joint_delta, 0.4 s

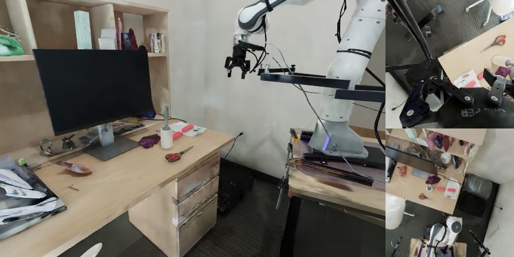R joints -4 -11 -13 -130 9 117 20, 467 -101 366, 1 19 -98, 64 75 15, 88. Camera 172 1062 521, 40 -84 -36, -90 -43 0

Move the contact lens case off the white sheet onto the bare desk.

R499614506558516560606500
